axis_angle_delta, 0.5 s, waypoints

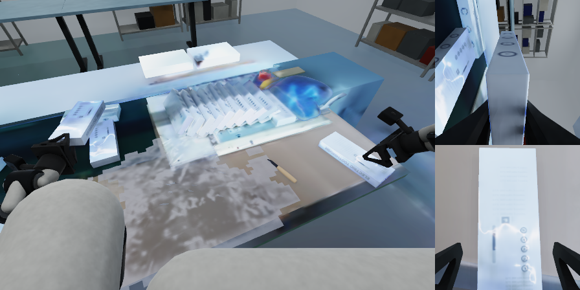R 514 -425 90, 50 26 -82, 55 -83 7, 90. L 507 501 145, 99 12 -10, 10 -3 99, 29. Base. Camera 63 61 583, 69 1 -72, 0 -100 -1

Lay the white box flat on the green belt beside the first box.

right position: -0.1 0.1 -0.1; rotation: -0.68 0.22 -0.70 0.1
left position: 0.4 4.0 -1.4; rotation: -0.19 0.31 0.93 12.4; gripper: 1.5
base: 0.0 0.0 0.0
